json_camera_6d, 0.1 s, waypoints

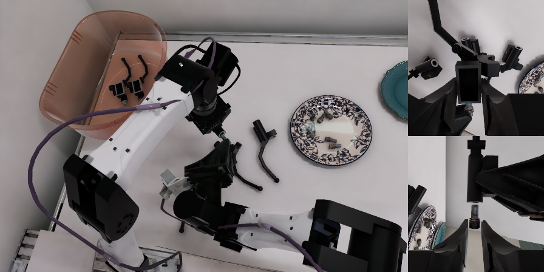R 47 26 762, 2 -85 53, -32 -51 -80, 15. L 21 -33 782, 1 11 99, 78 -62 6, 28. Camera 876, -16 -41 -90
{"right": {"position": [0.047, 0.026, 0.762], "rotation": [-0.949, 0.151, 0.277, -0.315, -0.509, -0.801], "gripper": 0.015}, "left": {"position": [0.021, -0.033, 0.782], "rotation": [-0.624, -0.776, 0.093, 0.781, -0.621, 0.063], "gripper": 0.028}}

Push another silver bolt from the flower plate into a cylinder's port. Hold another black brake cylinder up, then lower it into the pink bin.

{"right": {"position": [0.051, 0.025, 0.765], "rotation": [-0.951, 0.145, 0.271, -0.307, -0.515, -0.800], "gripper": 0.000}, "left": {"position": [0.026, -0.030, 0.781], "rotation": [-0.623, -0.777, 0.094, 0.782, -0.619, 0.065], "gripper": 0.000}}
